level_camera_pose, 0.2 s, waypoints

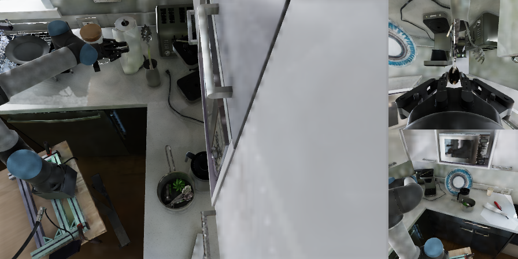R -328 888 890, 90 17 40, -41 0 91, 30. Camera 1238, 0 89 46, 100 0 0
R418722472590517540459500591030

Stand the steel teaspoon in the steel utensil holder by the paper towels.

R425725479591510541459502591000
